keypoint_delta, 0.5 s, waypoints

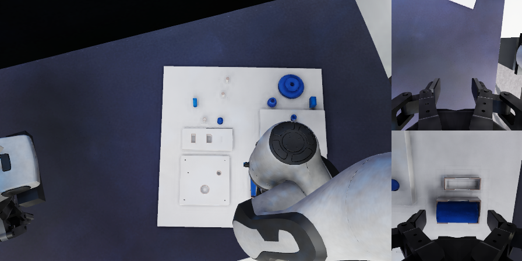R 139 945 162, -1 100 0, -1 0 -100, 85. L -273 686 85, 2 100 -3, 30 -3 -95, 44. Camera 990, 0 96 28, 100 0 0

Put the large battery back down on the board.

R499500498501499502501500502 L500500500501500496499500504
